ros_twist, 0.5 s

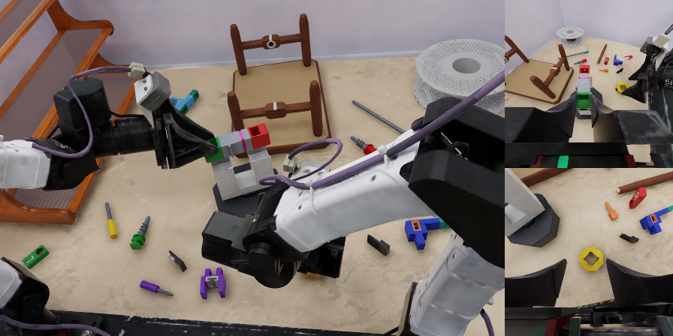R 164 -123 63, 78 -15 -60, -22 -98 -4, 83. L 284 39 179, 38 -91 -18, -92 -38 -2, 28. Camera -250 -196 701, 65 21 -73, 14 -98 -16

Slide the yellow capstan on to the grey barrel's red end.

right_twist: {linear: {x: -0.006, y: 0.000, z: -0.010}, angular: {x: -0.04, y: -0.05, z: 0.03}}
right_gripper: {position: 0.082}
left_twist: {linear: {x: 0.000, y: 0.000, z: 0.000}, angular: {x: 0.00, y: 0.00, z: 0.00}}
left_gripper: {position: 0.014}
